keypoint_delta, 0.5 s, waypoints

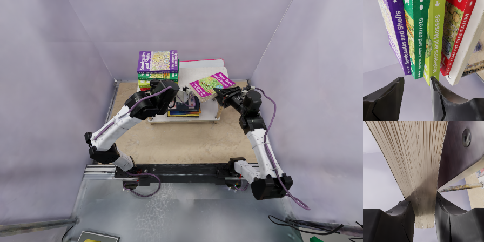R 167 574 492, -50 14 86, 5 99 -13, 22. L -117 504 473, -1 37 93, 1 93 -37, 38. Camera 952, -1 87 49, 100 1 0

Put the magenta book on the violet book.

R500496499501514497499470504 L499500501503503498502495501
